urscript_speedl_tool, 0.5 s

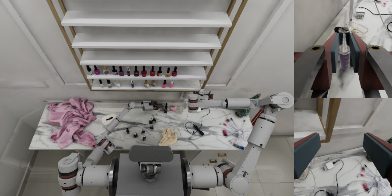R 398 893 640, 49 49 72, 87 -30 -39, 59. L 142 1256 750, 89 38 24, 26 -1 -96, 14. Camera 1359, 1 83 55, 100 -1 0

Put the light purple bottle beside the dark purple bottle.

speedl(in_tool([0.000, 0.000, 0.000, 0.00, 0.00, 0.00]), a=5) # right
rq_move(61) # right
speedl(in_tool([0.157, -0.001, -0.063, 0.00, 0.00, 0.00]), a=5) # left
rq_move(255) # left
